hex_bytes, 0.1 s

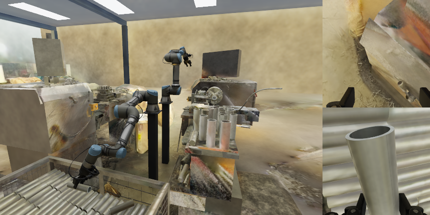R -585 809 1101, -45 89 -6, -37 -25 -90, 47. L 444 -23 2892, 43 88 20, 47 -3 -88, 87. Camera 1384, 0 22 98, 100 0 0

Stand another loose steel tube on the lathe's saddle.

8007FB801800800800ED8800800800800800800004
